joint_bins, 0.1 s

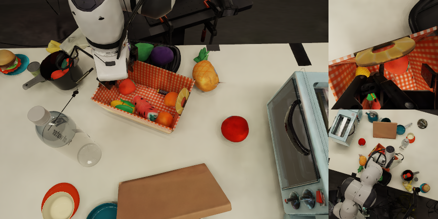R joints -37 25 -2 -122 -6 137 -63, 397 -346 89, -20 2 -98, -49 86 12, 65. Camera 806 -366 631, -42 16 -89, 38 92 -2

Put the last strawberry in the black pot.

128 130 128 127 127 131 129 192
